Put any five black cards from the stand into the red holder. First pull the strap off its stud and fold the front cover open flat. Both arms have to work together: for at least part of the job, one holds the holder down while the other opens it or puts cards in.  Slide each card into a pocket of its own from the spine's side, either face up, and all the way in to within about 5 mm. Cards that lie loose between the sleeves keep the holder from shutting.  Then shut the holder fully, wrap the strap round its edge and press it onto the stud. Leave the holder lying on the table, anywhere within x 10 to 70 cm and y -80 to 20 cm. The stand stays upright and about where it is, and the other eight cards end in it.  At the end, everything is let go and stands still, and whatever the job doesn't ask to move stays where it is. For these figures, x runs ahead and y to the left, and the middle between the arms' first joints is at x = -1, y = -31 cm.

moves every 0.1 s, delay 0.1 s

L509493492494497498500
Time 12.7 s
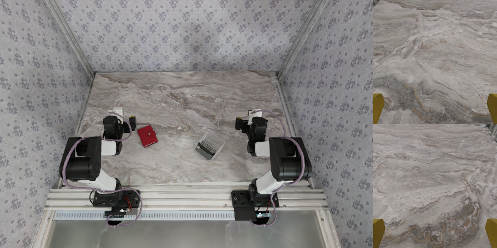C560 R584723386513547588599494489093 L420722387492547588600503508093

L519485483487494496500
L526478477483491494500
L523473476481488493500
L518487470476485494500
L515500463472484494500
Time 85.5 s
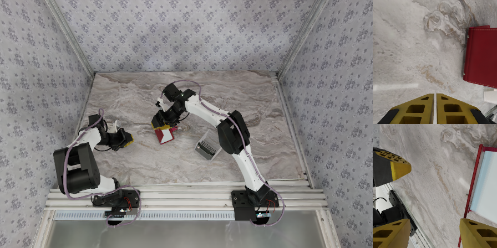C560 R466710364433570474561571535045 L438725355561574529568433530000

R479534496493502493500 L500504494
R482537496494502493500 L500504494
R485536498495503494500 L500504494
R482534500496503495500 L500504494
R486532499497502496500 L501503495
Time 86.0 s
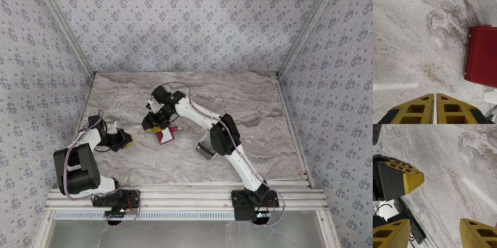C560 R456712361435571472563571532045 L438725354561574529567433531000

R488534500498501496500 L501502497
R491535502498501497500
R491537504498501497500
R490537504498501498500
R489535504
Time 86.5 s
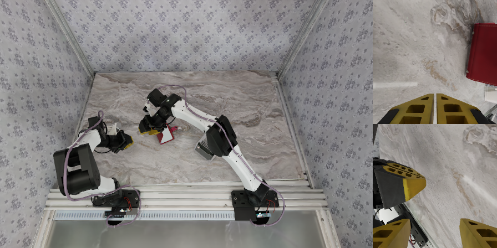C560 R453715359437572470565570531045 L438726353561574529567433532000

R488533504
R488533504
R489533504
R492531505
R494529506
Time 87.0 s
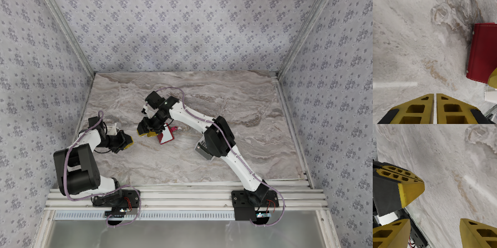C560 R451717358436571470564570531045 L438726353561574529567433532000

R495528507
R495529506
R495529506
R496525505
R498517504
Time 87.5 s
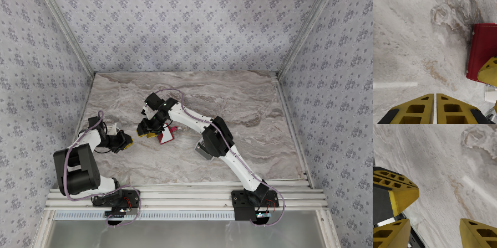C560 R450722359437572470565570530045 L438726354561574529567433532000

R499507502
R499505502
R500504501
R501502500
hold
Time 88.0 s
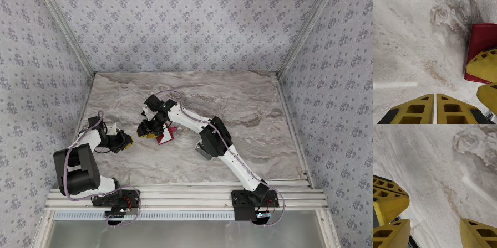C560 R450724359437572471565570530045 L438726354561574529567433532000

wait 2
R499493502500502499500
R497486503500504499500
R498471503500504500500
R502460500499503499500
R513455500
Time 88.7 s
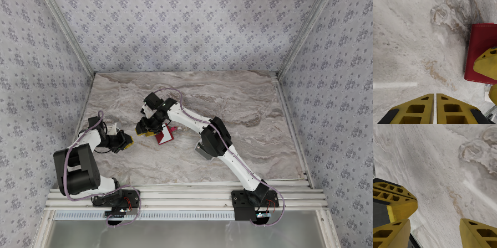C560 R448719362435571474565570530045 L438726354561574529567433532000

R523456501498501497500
R538470503496500496500
R548474507497500497500
R546472508
R546470505
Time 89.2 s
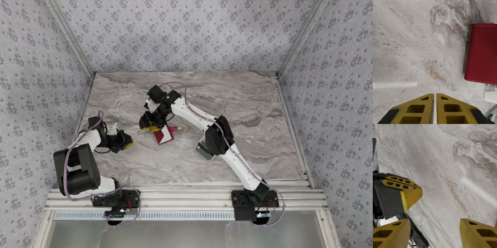C560 R458714366438574474569567526045 L438726354561574529567433532000

R541471502501497504500
R539476499500496504500
R527476498501496505500
R522479498501496505500
R519481495501496505500
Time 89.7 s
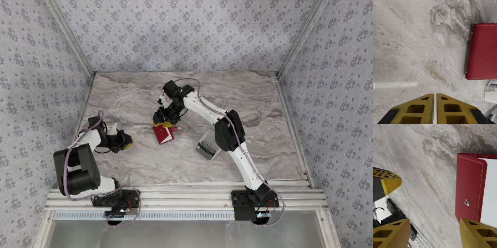C560 R471714370439575474570567526045 L438726354561574529567433532000

R518481494500497505500
R517480496501497505500
R513477498502498506500
R511476498502498506500
R510476497502498506500
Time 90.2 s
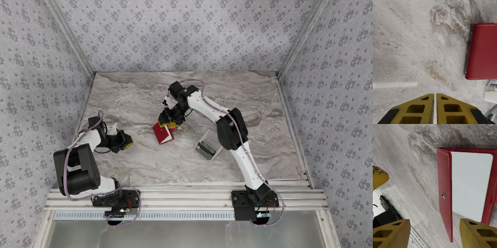C560 R476717370440575472571566525045 L438726354561574529567433532000

R510476497502498507500
R510476497502498506500
R508475496502498506500
R505473496502498506500
R504473494501498506500
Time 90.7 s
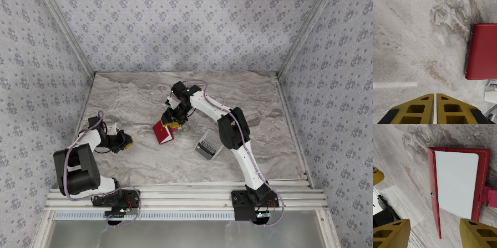C560 R479718371440575473570566526045 L438726354561574529567433532000

R503473494501498506500
R503473494501498506500
R503473494501498506500
R503476494501499505500
R502482495501499503500
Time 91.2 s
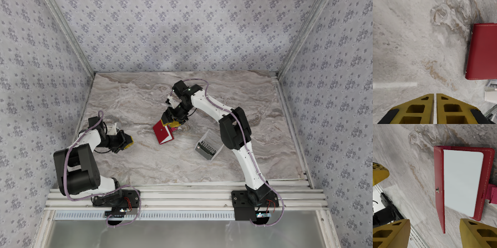C560 R479715371437573473568568527045 L438726354561574529567433532000

R502492496
R501501498
R501505499
R501504499
R501504499
R501504499
R501504499
R500504500
R500504500
R500504500
R500503500
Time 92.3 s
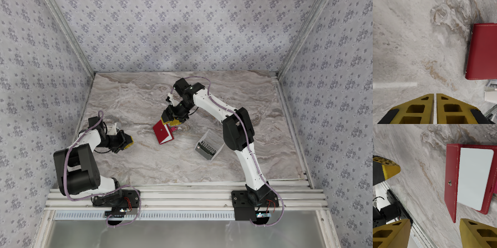C560 R479711370435572473565570529045 L438726354561574529567433532000

R500504500
R506515505
R510524509
R512527511
R505527511
R497527509
R492526506
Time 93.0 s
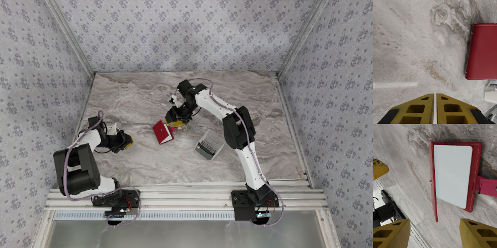C560 R483717372437572472567569527045 L438726354561574529567433532000

R491525505
R492521505
R490517503
R488514501
R486513499
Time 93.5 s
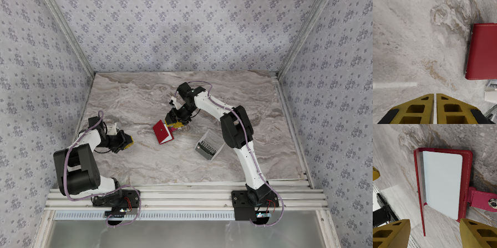C560 R482721373436572473567569527045 L438726354561574529567433532000

R485513498
R487513499
R490511501
R492509502
R493507503
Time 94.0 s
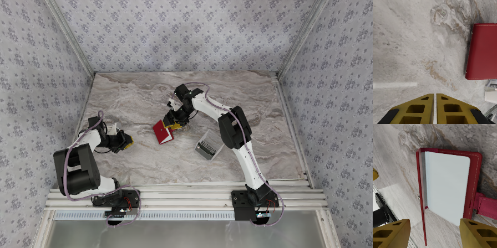C560 R480723372436572472566569528045 L438726354561574529567433532000

R493507503
R493507503
R494506502
R496503502
R497499502
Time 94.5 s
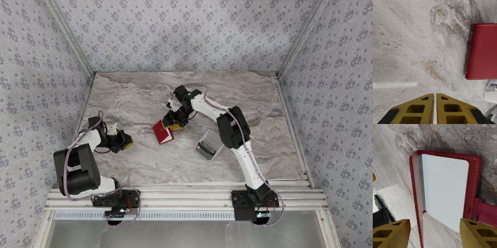C560 R478725372436572472566570528045 L438726354561574529567433532000

R499498503
R500499502
R500499502
hold
hold
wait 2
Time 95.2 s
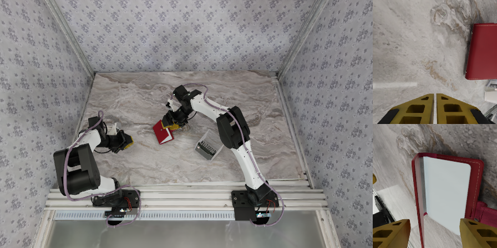C560 R478725372436572473566570528045 L438726354561574529567433532000

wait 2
R493500496
R486500493
R480498490
R476495488
R478490490
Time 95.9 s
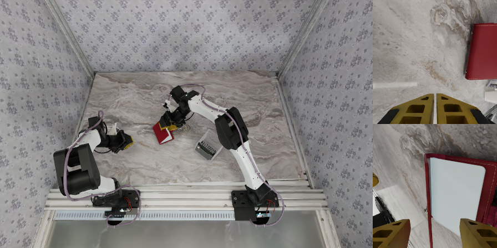C560 R474724371436572472566569529045 L438726354561574529567433532000

R480487493
R479486493
R478488491
R475494486
R473498482497500498500
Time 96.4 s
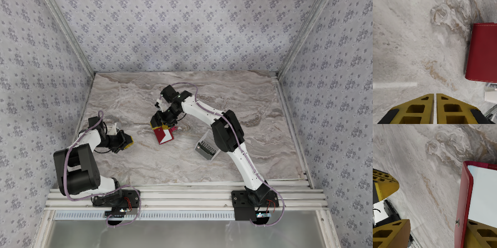C560 R463718368435571474564570531045 L438726354561574529567433532000

R474505482497500497500
R478508485497501497500
R484510488497502497500
R492507494497502497500
R493506497
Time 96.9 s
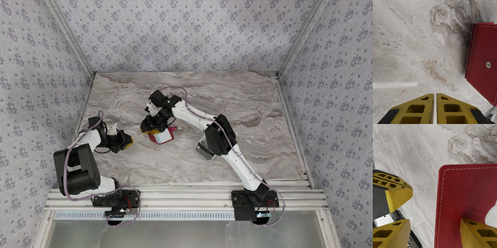C560 R454720362436572472565570530045 L438726354561574529567433532000

R494506499
R494508496
R493509495
R492508496
R491506498
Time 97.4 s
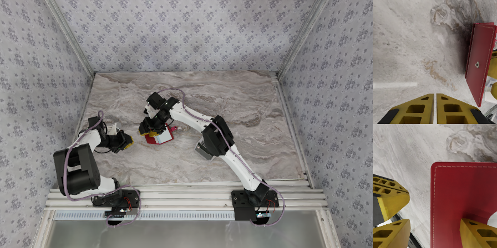C560 R452723361437572471567569528045 L438726354561574529567433532000

R491505499
R492503500
R494501500
R495499501
R496499501
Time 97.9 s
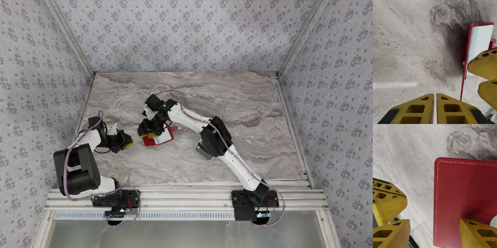C560 R450725360437573471567569527045 L438726354561574529567433532000

R497499501
R497499501
R497499501
hold
hold
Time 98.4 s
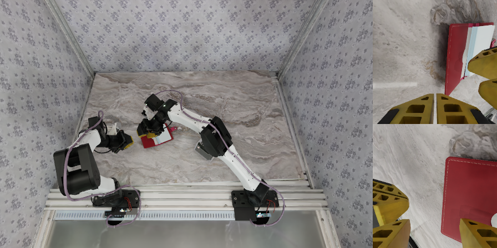C560 R450724360437572472567569528045 L438726354561574529567433532000

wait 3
R514496504501500499500
R528492508502500497500
R540489511502500495500
R549482512503500496525
R554472513505500497525
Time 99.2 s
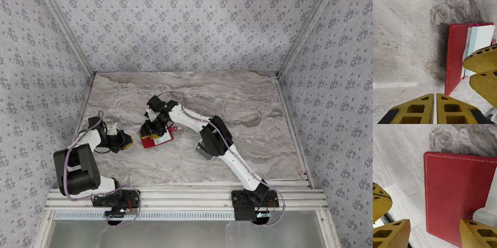C560 R454728361440574472569567527050 L438726354561574529567433532000

R555473508504499497514
R556482505503498496500
R554488500503497496500
R550489497502497497500
R540486496502497498500
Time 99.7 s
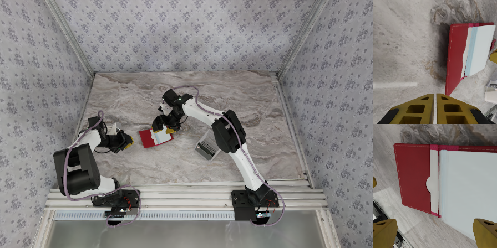C560 R474725366442578475572563528069 L438726354561574529567433532000

R526483496502497499500 L505499504500501500522
R517483494502498500500 L510499508500502499522
R514485492 L512498511500502499513
R513485492 L512498513
R512484493 L509498515501502499500
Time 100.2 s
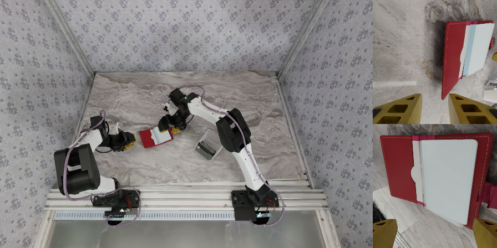C560 R478725367443578476573562530069 L441726354562574527566432532022

R511484493 L507497516
R509485496 L507496517503501500500
R507490498 L508495516503502500500
R505497498 L508496516503502500500
R504503498 L505496514
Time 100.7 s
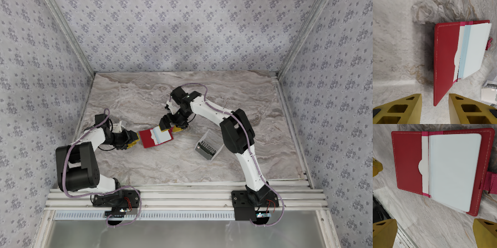C560 R480720366442578477571562532069 L444726356563573526566432531022

R501503498 L503497512
R500502499 L501497510
L501497510
L501497510
L501497510
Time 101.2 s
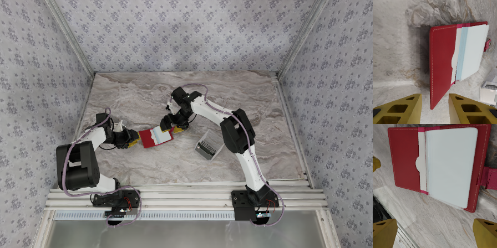C560 R480720365443579476572562531069 L444726357563573526566432531022

L501497508
L501498504
hold
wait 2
L510505504
L518509506
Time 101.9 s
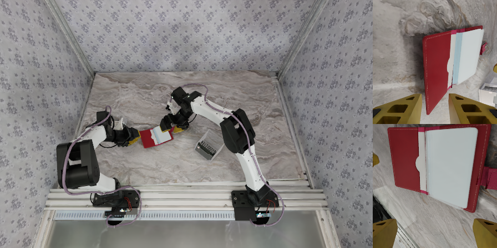C560 R480720365443579476572562531069 L445725360563573527567431529022

L522511507
L513511504
L503513501498496502500
L498516497498496502500
L496519494497497503500
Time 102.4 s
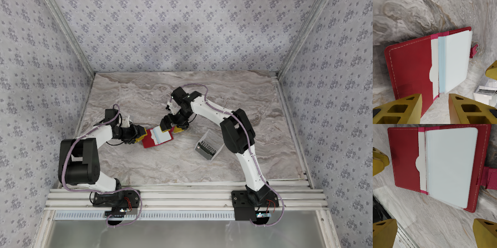C560 R480720365443579476572562531069 L452725363565571528566429526022

L496519493497498503500
L496519493497499503500
L495520492498499503500
L496518491498499503500
L495517491498499503500
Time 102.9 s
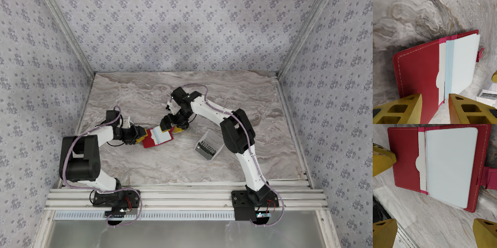C560 R480720365443579476572562531069 L452729363565571528565430528022

L495517493498499503500
L495516493498499503500
L496518492498499503500
L496518491498499503500
L496516491498499503500
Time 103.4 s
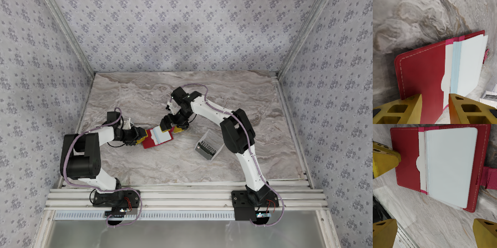C560 R480720365443579476572562531069 L452731364565571528565429527022

L495514492498499503500
L495511492498499503500
L496511491497499502500
L496511491497499502500
L496511491497499503500
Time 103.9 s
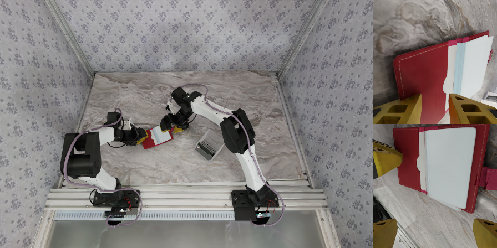C560 R480720365443579476572562531069 L452732364565571528565429527022

L497510492498499502500
L497507494
L497506495
L497506495
L498506495498500502500
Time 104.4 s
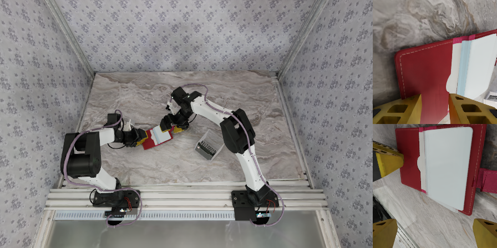C560 R481720365443579476572562531069 L452733363565571528565430528022

L498506495498500502500
L498506495498500502500
L497506495498499502500
L497506495498499502500
L497506495498499502500
L498506495498500502500
L498506494498500502500
R495506499 L497506495498499502500
R491511498 L497506495498499502500
R489514498 L497506495498499502500
R487516498 L498506495498500502500
R489512498 L498506495498500502500
R491510500 L498506495498500502500
R492510502 L497506495498499502500
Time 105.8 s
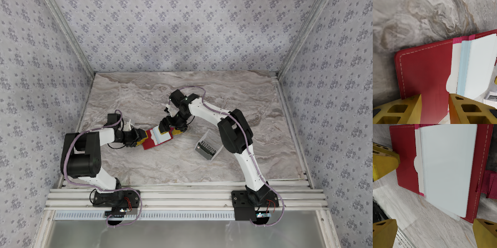C560 R479724364444579475573562530069 L452733363565571528565429528022

R493511502 L497506495498499502500
R493512502 L498506495498500502500
R493512501 L498506495498500502500
R493510501 L498506495498500502500
R493510501 L497506495498499503500
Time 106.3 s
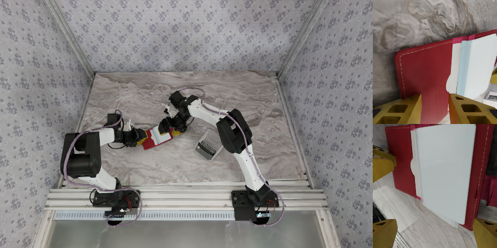C560 R478726364443579475573562530069 L452733363565571528565429528022

R494508501 L497506495498499502500
R494507502 L497506495498499502500
R495506502 L497506495498499502500
R495505502 L498506495498500503500
R495505501 L497506495498499503500
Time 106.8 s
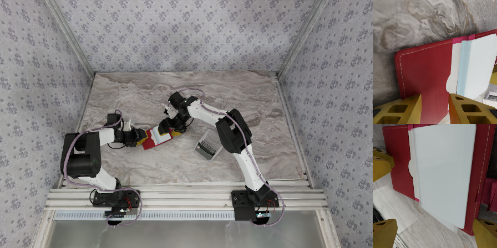C560 R478727364443578475573562530069 L452733363565571528565429527022

R495504502 L497506495498499503500
R496504501 L497506495498499502500
R498503501 L497506495498499502500
R499501502 L497506495498499502500
R499500502 L497506495498499502500
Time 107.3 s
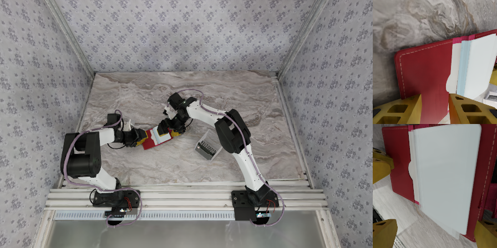C560 R476728364443578475572562531069 L452733363565571528565429527022

L497506495498499502500
L497506495498499503500
L497506495498499503500
R499501500 L497506495498499503500
R497501499 L497506495498499502500
R496500499 L497506495498499502500
R495501498 L497506495498499502500
R494499498 L497506495498499502500
R494498497 L497506495498499503500
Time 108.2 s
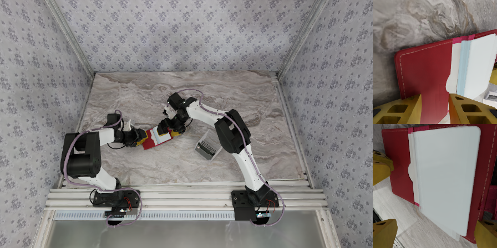C560 R476728364443579476573562530069 L452733363565571528565429527022

R493497497 L497506495498499503500
R492496497 L497506495498499502500
R492495496 L497506495498499502500
R492494497 L497506495498499502500
R490493496 L497506495498499503500
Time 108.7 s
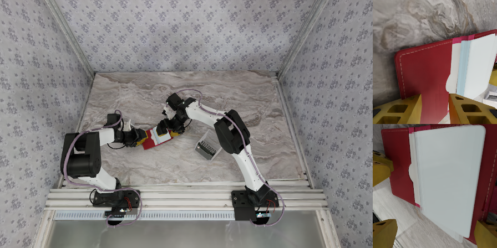C560 R475729364444580477574561530069 L452733363565570528565429527022

R487492495 L497506495498499503500
R485491494 L497506495498499503500
R484489493499498503500 L497506495498499502500
R482486492499498504500 L497506495498499502500
R481483491499497505500 L497506495498499503500
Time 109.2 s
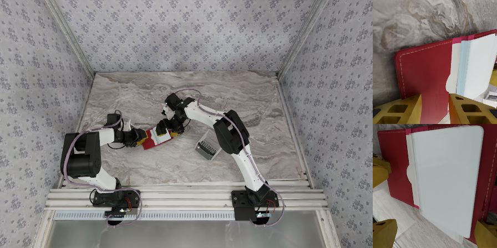C560 R475729364447582478576558529070 L452733363565570528565429527022

R478478490499497506500 L497506495498499503500
R476473489499497506500 L497506495498499503500
R477474489499497507500 L497506495498499502500
R482478491499497507500 L497506495497499502500
R486482493498497507500 L497506495497499503500
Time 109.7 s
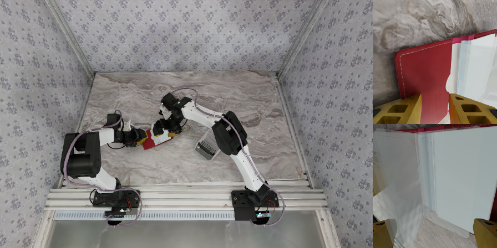C560 R472727363448583479577556530070 L452733363565570528565429527022

R487482494498497507500 L497506495498499503500
R487482494498497507500 L497506495498499503500
R487482494498497507500 L497506495498499502500
R488484494498497507500 L497506495497499502500
R489487495499498507500 L497506495498499503500
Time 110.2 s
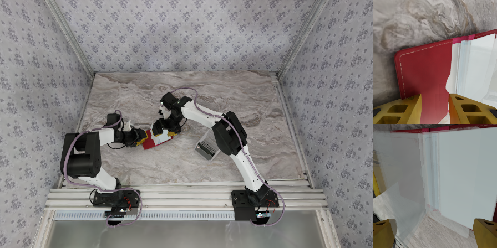C560 R472725362447582478576557530070 L452733363565570528565429527022

R490491495499498506500 L497506495498499503500
R491492495499498506500 L497506495497499503500
R491492496499498505500 L497506495497499502500
R491492496499498505500 L497506495498499502500
R491492496499498505500 L497506495498499503500
R492493496500498505500 L497506495497499503500
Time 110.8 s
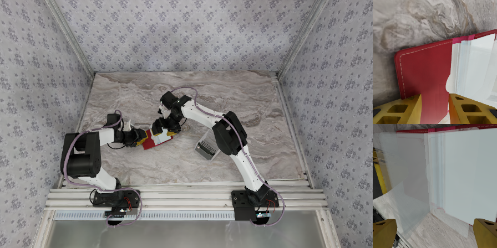C560 R471724362447582477576558530070 L452733363565570528565429527022

R492495496500498505500 L497506495497499503500
R492495496500498505500 L497506495498499502500
R492495496500498505500 L497506495498499502500
R492495496500498505500 L497506495497499502500
R492495496500498505500 L497506495497499503500
R492495496500498505500 L497506495497499503500
R492495496500498505500 L497506495497499503500
R492495496500498505500 L497506495497499503500
R492495496500498505500 L497506495498499503500
R492495496500498505500 L497506495497499502500
R497493498500498505500 L497506495497499503500
R501491500500498505500 L497506495497499503500
R500487500500498504500 L497506495497499502500
R499484499500498504500 L497506495497499502500
R496482498501498503500 L497506495498499503500
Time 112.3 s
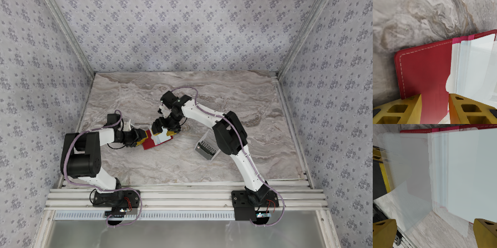C560 R471723362445580476575560529070 L452733363565570528565429527022

R493482497502499502500 L497506495497499503500
R493487497 L497506495497499503500
R496493499 L497506495498499503500
R498498499502501497500 L497506495497499502500
R501501500501501497500 L497506495497499502500
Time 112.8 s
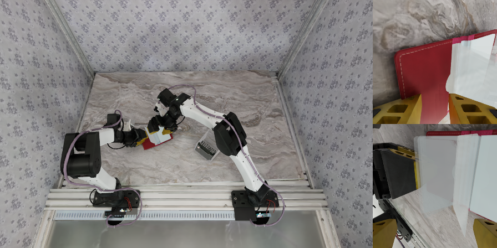C560 R465716360441577475570564531070 L452733363565570528565429527022

R506506502501502496500 L497506495498499503500
R510510505500503494500 L497506495498499503500
R512512506501503493500 L497506495497499503500
R512512506501503493500 L497506495497499503500
R513512506501503493500 L497506495497499503500
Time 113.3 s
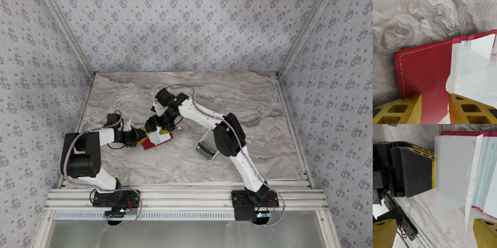C560 R464714359440575474568566532070 L452733363565570528565429527022

R513512506501503493500 L497506495497499503500
R512512506501503493500 L497506495497499502500
R512512505500503494500 L497506495497499502500
R510510504500502495500 L497506495497499503500
R507508501499501497500 L497506495497499503500
R505506500 L497506495497499503500
